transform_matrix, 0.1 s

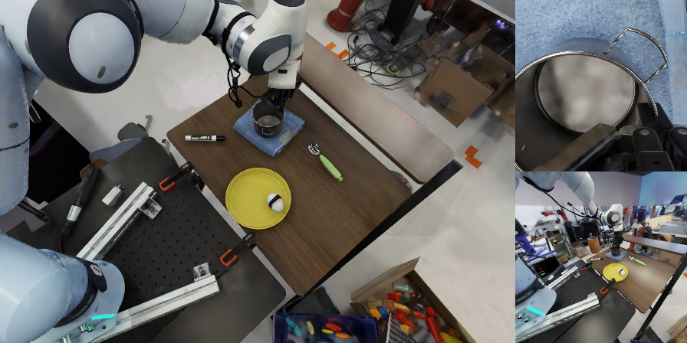R 659 118 59, -1 -3 -100, 100 -1 -1, 4. Camera 245 -275 821, 27 33 -91, 77 -64 0
matrix: 0.010 1.000 -0.007 0.659 0.999 -0.010 -0.031 0.118 -0.031 -0.007 -0.999 0.059; gripper: 0.004

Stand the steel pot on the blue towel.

matrix: 0.020 1.000 0.002 0.663 1.000 -0.020 -0.003 0.118 -0.003 0.002 -1.000 0.054; gripper: 0.000
